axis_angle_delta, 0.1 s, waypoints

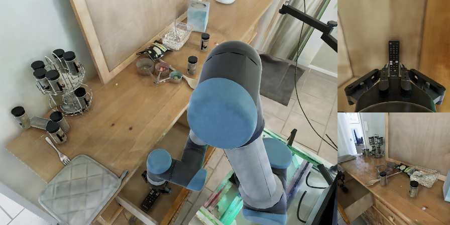R 276 266 113, 9 2 -100, -98 -16 -10, 30. Camera 3 480 1054, 42 -46 -78, -73 -68 0

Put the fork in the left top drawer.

position: -2.4 1.6 4.9; rotation: 0.11 0.21 -0.97 7.9; gripper: 3.0
